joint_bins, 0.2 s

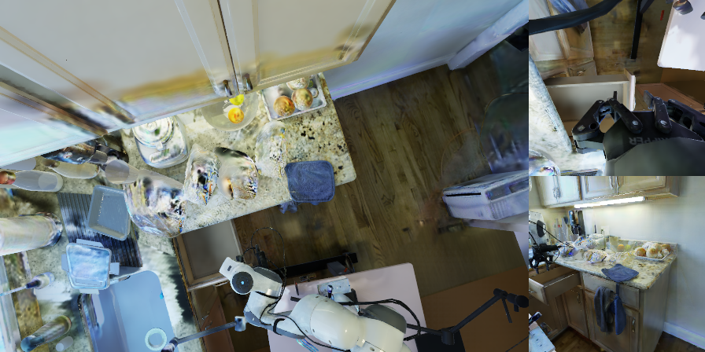R joints -40 13 89 -142 -12 144 -34, 284 378 46, -7 8 -99, -100 -6 7, 60. Camera 549 229 1424, 8 -2 -100, -21 -98 0

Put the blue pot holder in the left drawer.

79 140 166 123 107 123 136 173
